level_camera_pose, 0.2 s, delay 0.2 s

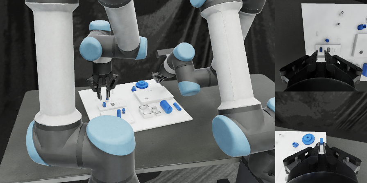R 104 603 1250, -26 71 65, 93 0 37, 11. L -138 593 1075, 0 100 0, 94 0 35, 24. Camera 661, 0 47 88, 100 0 0
R526651563474571565593500537011 L466648519500600500594500535024

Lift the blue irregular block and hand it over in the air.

R526645562474571565593500537000
